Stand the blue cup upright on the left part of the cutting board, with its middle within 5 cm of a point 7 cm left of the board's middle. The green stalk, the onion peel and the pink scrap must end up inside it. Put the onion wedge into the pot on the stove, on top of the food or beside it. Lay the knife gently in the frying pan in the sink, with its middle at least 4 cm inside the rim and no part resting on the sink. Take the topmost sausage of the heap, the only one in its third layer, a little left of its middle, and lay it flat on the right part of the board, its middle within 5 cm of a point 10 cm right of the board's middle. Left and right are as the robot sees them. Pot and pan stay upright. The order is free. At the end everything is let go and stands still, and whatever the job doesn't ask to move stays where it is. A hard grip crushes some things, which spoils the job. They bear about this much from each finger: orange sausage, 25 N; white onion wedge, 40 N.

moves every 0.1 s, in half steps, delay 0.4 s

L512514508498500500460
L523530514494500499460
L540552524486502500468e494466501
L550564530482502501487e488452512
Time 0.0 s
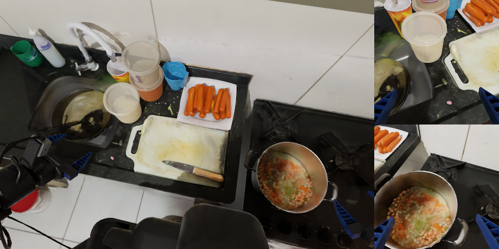C569 R617670261482560578598502521102e605659156 L417671300546558568584498445102e390671201

L563582536472500501500
L572586543466500502500
L583580549466500506500
L586572554471494509500
L586566552486490514500
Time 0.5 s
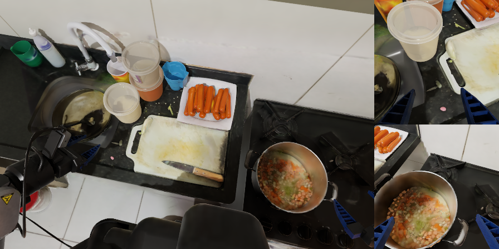C569 R617670261482560578598502521102e605659156 L426682306546564562584492446057e388664205

L584564553499486518500
L572558545507488519500
L564554540513490518500
L544546531510494511500
L532542523503500508500
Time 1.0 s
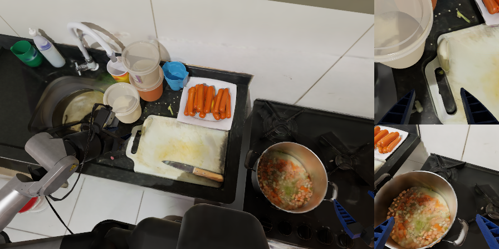C569 R617670261482560578598502521102e605659156 L446700321536578552590488457057e385646230

L512526512
L502510502
hold
hold
hold
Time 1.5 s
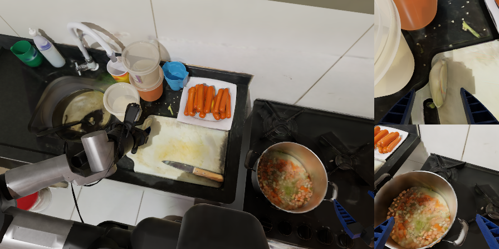C569 R617670261482560578598502521102e605659156 L458711331523577560593500464057e391637253

L502514512494488501500
L504526522484480501500
L509516515490488502500
L505506505502492502500e493548517
L504516510498492502500e494564525
L501516508496492501500e496554523
L499512506498492498500e496538513
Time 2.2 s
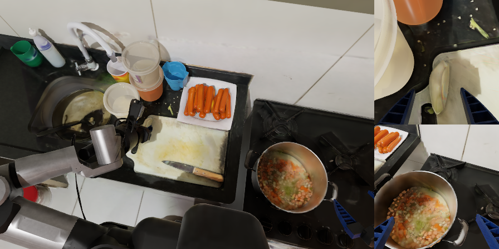C569 R617670261482560578598502521102e605659156 L458714333518581556596499471057e394637260

L498506500
hold
hold
hold
L505512507495498505500
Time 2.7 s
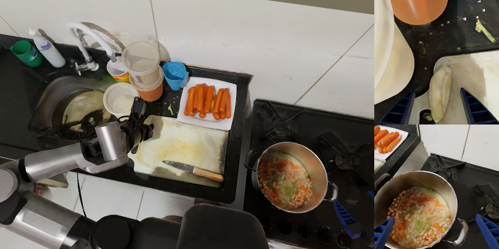C569 R617670261482560578598502521102e605659156 L459716335515582556597499475057e394645264

L509524515489496508500
L513518514492498503500
L506510509
L501506506e509482507
L501506504e509480505
L499498504500500502461
